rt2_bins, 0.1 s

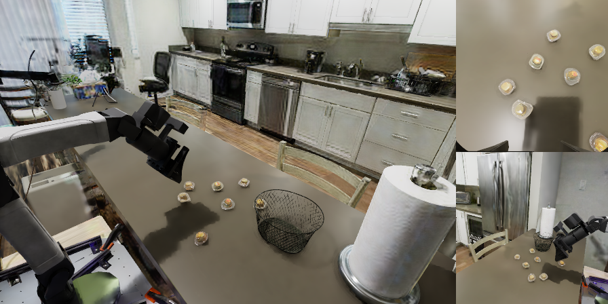R 359 30 153, 66 6 -75, 9 -100 0, 64. Camera 74 -534 578, 59 65 -48, 75 -66 3

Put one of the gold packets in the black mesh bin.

0 129 129 123 128 130 129 34
